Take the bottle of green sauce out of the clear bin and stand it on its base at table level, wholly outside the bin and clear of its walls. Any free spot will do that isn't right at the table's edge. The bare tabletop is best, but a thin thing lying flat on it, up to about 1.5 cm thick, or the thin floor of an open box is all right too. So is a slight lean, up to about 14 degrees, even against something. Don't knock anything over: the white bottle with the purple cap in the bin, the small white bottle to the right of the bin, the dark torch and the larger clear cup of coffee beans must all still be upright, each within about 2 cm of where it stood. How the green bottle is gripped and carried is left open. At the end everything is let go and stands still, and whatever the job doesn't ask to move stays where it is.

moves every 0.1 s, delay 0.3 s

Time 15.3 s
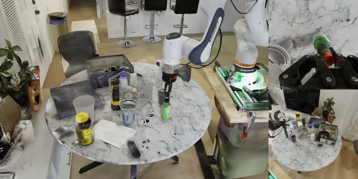C533 R547666479500600500473500404025e624522519

R501498500500500500540
R500491500500500501540
R499484500500500501536
R500472500500500501526
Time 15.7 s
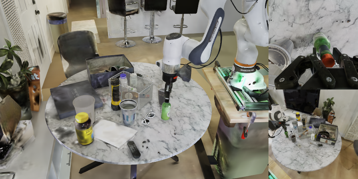C533 R547666480501600500473501404048e624522519

R502463500500500500517
R504453501501500499508
R507446501
R508449500
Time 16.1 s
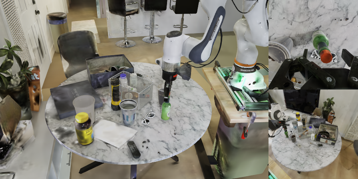C533 R546662479499600500473500404084e627521520

R508455499499501497500
R508470498498501496500
R507484497498500496500
R506494496498499496500
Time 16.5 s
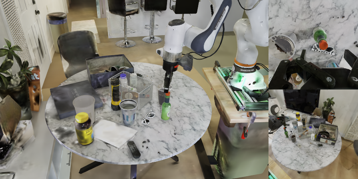C533 R545649480497600502473501404088e634516522

R506498496498499496500
R506499496498499496500
R506499496498499496500
R504499497499499496500
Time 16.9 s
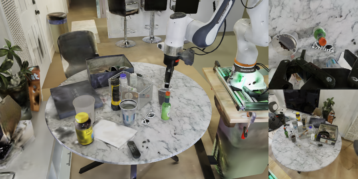C533 R546643481496600502472501404088e639515523

R501498498
R498497499
R497498499
R497499500
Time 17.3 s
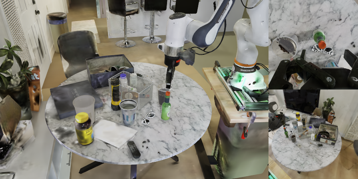C533 R548644480500600501473501404088e639515523

hold
hold
R499502499
R499502499
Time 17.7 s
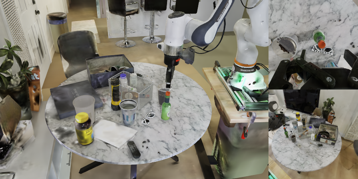C533 R547643480501600501473501404088e638515523

R499502499
R499502500
R499502500
hold
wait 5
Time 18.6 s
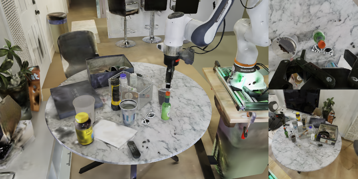C533 R547643480501600501473501404088e638515523

hold
hold
hold
hold
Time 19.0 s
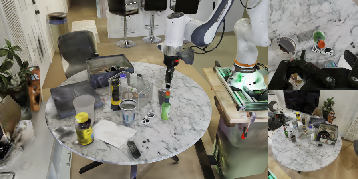C533 R547643480501600501473501404088e638515523

hold
hold
hold
hold
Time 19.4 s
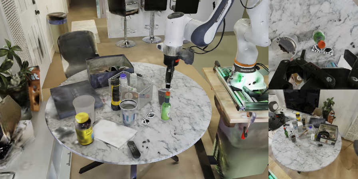C533 R547643480501600501473501404088e638515523

hold
hold
hold
hold
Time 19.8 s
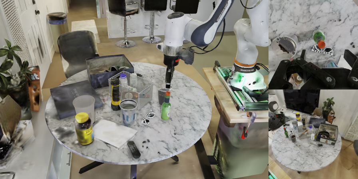C533 R547643480501600501473501404088e638515523

done
